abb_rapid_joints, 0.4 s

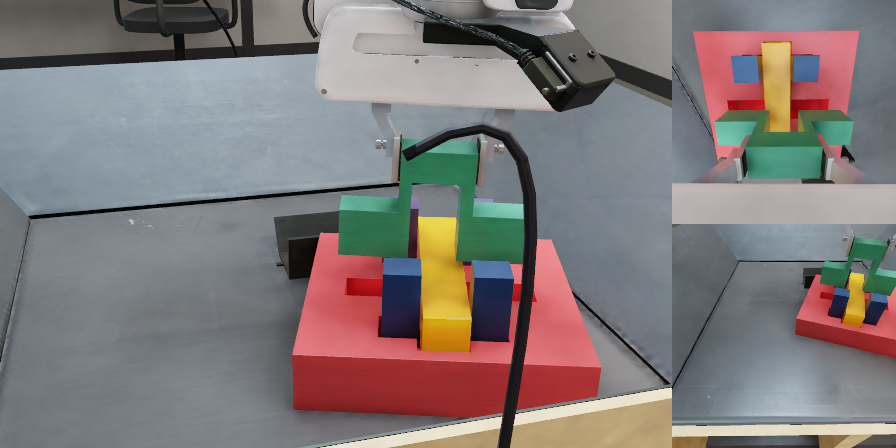R joints -12 33 1 -93 1 126 -36, 676 -120 162, -1 4 -100, -94 33 2, 61. Camera 430 -727 390, 23 89 -39, 97 -25 0
MoveAbsJ [-11.5,33.5,1.2,-93.0,1.5,125.8,-36.4], vmax, fine, tool0;
g_MoveTo 61.3;

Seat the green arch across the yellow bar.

MoveAbsJ [-10.5,33.1,0.6,-93.5,-0.3,127.2,-35.3], vmax, fine, tool0;
g_MoveTo 20.1;
